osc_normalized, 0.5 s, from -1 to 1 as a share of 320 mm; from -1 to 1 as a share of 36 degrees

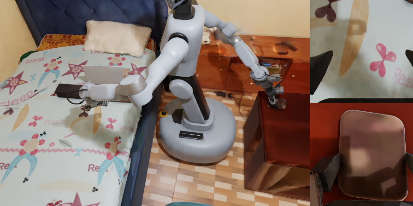R -662 -52 191, -56 5 -83, 8 100 1, 85. L 468 331 378, 22 -38 -90, -86 -51 0, 98. Camera -147 1185 1489, 18 -64 -75, -98 -21 -6

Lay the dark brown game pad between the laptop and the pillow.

[0.074, -0.050, 0.134, 0.012, -0.002, -0.034, 0.11, 0.000, 0.000, 0.000, 0.000, 0.000, 0.000, -1.00]
